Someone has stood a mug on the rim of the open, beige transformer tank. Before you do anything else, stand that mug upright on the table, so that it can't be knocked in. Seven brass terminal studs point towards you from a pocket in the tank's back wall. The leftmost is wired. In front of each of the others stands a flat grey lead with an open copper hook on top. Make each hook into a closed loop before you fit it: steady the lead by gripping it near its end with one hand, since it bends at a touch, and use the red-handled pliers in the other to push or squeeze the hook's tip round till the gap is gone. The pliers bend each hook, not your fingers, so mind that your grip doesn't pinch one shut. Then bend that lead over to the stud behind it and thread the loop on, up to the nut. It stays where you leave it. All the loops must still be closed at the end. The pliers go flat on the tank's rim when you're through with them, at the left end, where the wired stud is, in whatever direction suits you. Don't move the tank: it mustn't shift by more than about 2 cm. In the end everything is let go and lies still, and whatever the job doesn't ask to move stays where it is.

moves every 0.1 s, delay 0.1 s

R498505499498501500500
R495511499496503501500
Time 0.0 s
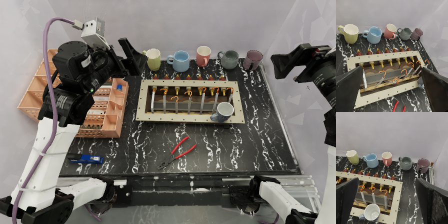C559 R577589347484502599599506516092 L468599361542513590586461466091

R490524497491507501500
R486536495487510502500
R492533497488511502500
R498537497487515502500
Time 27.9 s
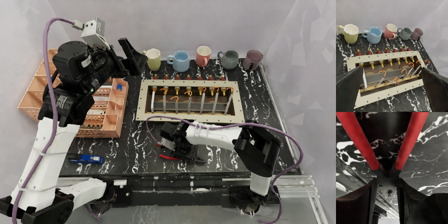C559 R522707310506600495524504597031 L468599361542514590586461466091

R502491509503482506490
R499497508503489506490
R496500508503494506490
R496500506502497506490
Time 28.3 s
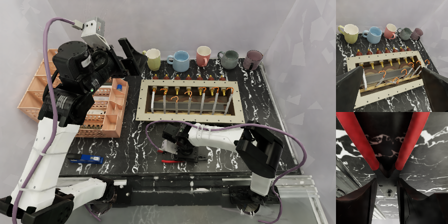C559 R524709311505600496509503600031 L468599361542514590586461466091

R496499506502498505490
R497498505502499505522
R497498505502499505522
R497497505501499504520
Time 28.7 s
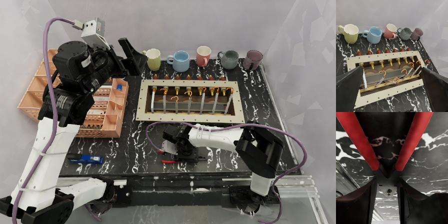C559 R524709311504600496509503600051 L468599361542514590586461466091

R500500500500500500500
R500500500
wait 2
R500492500 L501505497500502501500
R500484500 L502509495500505503500
R503471501501503502500 L504521487501510506494
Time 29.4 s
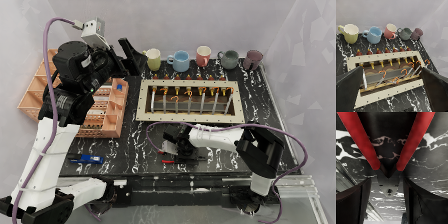C559 R524709310505600496509504600052 L469601361543515589586462466091

R505459502502507505500 L505529480502516509494
R508456503505513509496 L506534473504521511490
R510456504507518513500 L508530470506524511494
R510467505506517512500 L510519477507520508495
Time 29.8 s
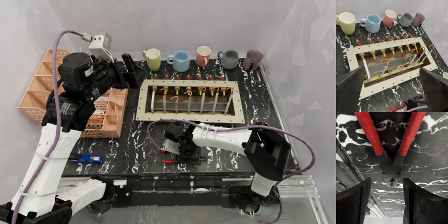C559 R526700311498600500516500599049 L469613354554521581583468454081

R517478502504519511495 L511520477507521509494
R518484501504521511495 L511524477507523510494
R515487500504518509500 L508521480506519508500
R511483503506520513500 L509525478505520509494
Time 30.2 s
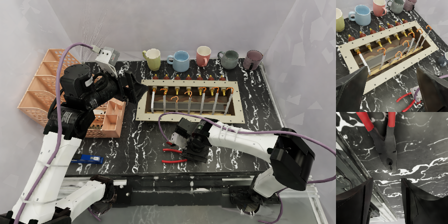C559 R533697310495600503530499595045 L471620350564524573577475441076

R509481505507521515500 L510527475505522510494
R508485505506519513500 L508523478505519508500
R510483505506520514492 L507529476504520509494
R509483506507521515492 L508533473503522510494
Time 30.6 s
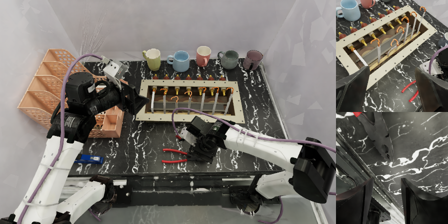C559 R537694310486598510547498588040 L473628344574527562566485427067

R508487505506518513494 L507530476502519508500
R509484505506520514500 L507534474501520509494
R509483506507521515500 L506536472501521510495
R508486506506518512500 L505531474501518508500
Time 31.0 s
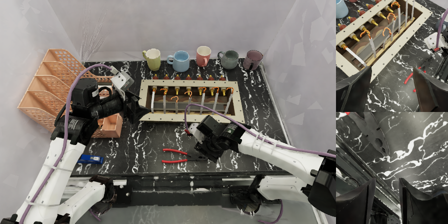C559 R541691310479596518561499579037 L475637339580533549555492417060

R509484507508519513494 L507534472501520509494
R509483509509520513494 L509537470501522509494
R509486509508518511495 L508532473501520507500
R509484513510518511500 L513536473500520506500
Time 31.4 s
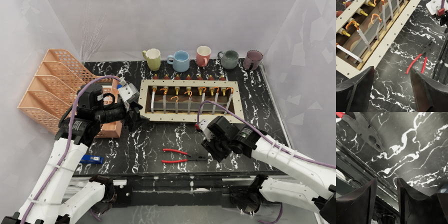C559 R544689310475593526572500570032 L475645335583539540544497410055

R508482516512518510500 L518537474499519505500
R509484516512517509500 L521537475499519505500
R509482517513517509500 L524537478499517503500
R509482519514517509500 L525536484500516502500
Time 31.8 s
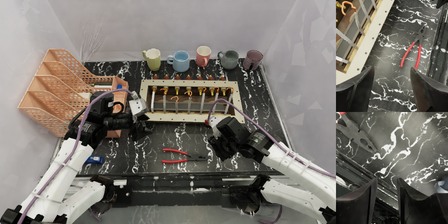C559 R547685312474588539581499559032 L481657327586545524528498404055

R510482520515518509500 L528539487501515502500
R507485517512514508500 L521527492501511501500
R507484518512514508500 L521526494502510501500
R507483519513515508500 L522526495503510500500
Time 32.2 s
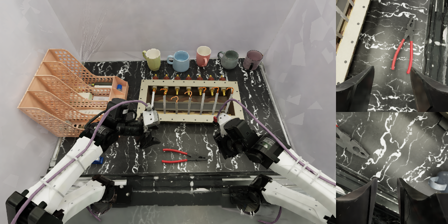C559 R550683315475583549587497549032 L488666324587547513516498401055

R509481520515517509500 L526535492502512501500
R507484517513514508500 L520530493501510501500
R508481518514515509500 L520528495502509501500
R508480519514516509500 L522527495503509500500
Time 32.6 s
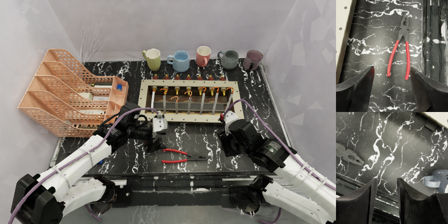C559 R552680317477577559592497539032 L495675322587549505507498400055

R510479521515517509500 L527534491503511501500
R512478522516519509500 L529539490502511501500
R514476522518520510500 L530537493502509499500
R512477520517518509500 L526527497503507498500
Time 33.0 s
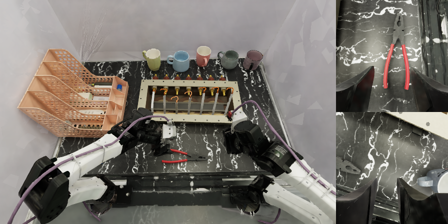C559 R556678321483570569596497526032 L503687318586551495495498400055

R510479518515515509500 L528524499503504496500
R508481517513513508500 L528519500502502494500
R506483515511511507500 L526517499501500494500
R504485512509509506500 L523516499500499495500
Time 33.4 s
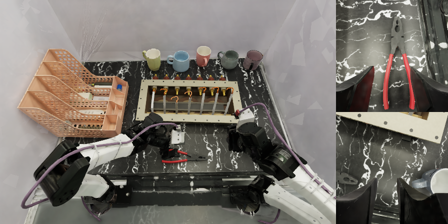C559 R558676323488565575598498518032 L511695318587549493492500400055

R502486511508507506500 L520511500500499495500
R501487509507505506500 L517508500500499495500
R500487509507504506500 L513509499499499496500
R500488508507504505500 L510508497499499497500
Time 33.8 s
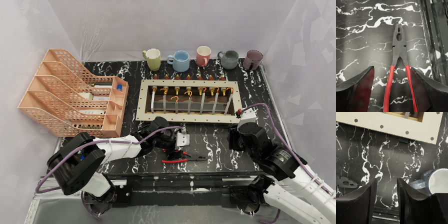C559 R558675324488563577599500515032 L516697318589545494493501400055

R500489507506503505500 L508507497
R499493505504502503500 L507507496
R500497503 L506508496498500498500
R500499501 L507509495
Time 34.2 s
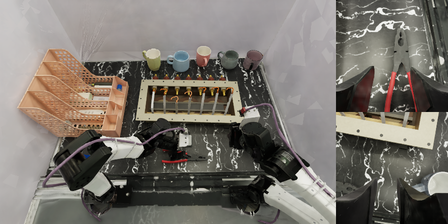C559 R558672326488558580599503513032 L518698319590543495493502400055

L505509495
L503506495
L501504496
L499504496
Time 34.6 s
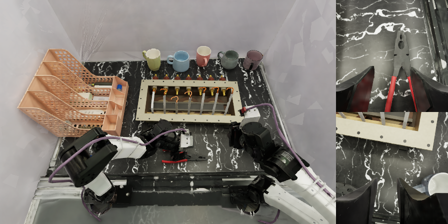C559 R558672326488558580599503513032 L520699319590542495493502400055

L499504495
L499505495
L498505495
L498504496
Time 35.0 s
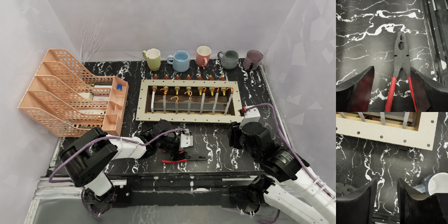C559 R558672326488558580599503513032 L520700318590542494493501400055

L499502497
hold
hold
hold
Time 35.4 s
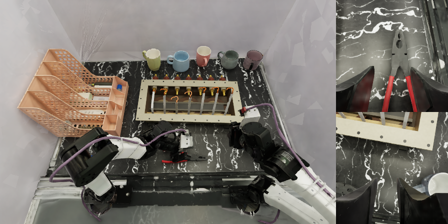C559 R558672326488558580599503513032 L520700317590543494493500400055

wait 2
L503501498
L505502496
L510505494
L514506493
L515508495
L515507497
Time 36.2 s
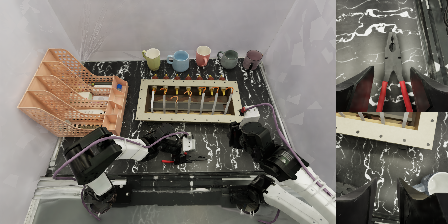C559 R558672326488559580599502513032 L522703313589544491490499400055

L512503503502498499500
L508502506502498498500
L506502508502498498500
L506502508503498498500
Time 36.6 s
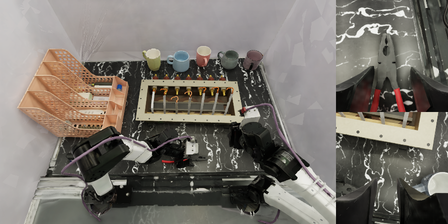C559 R558673326488559580599502513032 L524706312589544491490498400055

L505504507502498498500
L504504507502498498500
L504504506502498498500
L502504505
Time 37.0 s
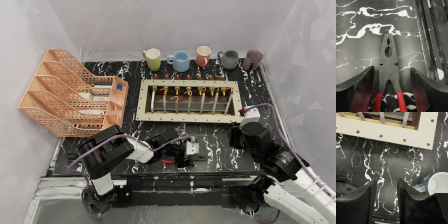C559 R558673326488559580599502513032 L525707313590543491491499400055

L500504504
L499505503501498501460
L498505502501499502460
L498505503501499502463
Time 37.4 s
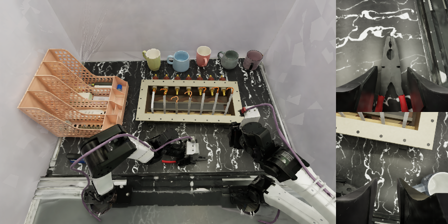C559 R558673326488559580599502513032 L526707313591541492491500400031

L498505502500499502477
L498505502500499502477
L498505502500499502476
L498505502
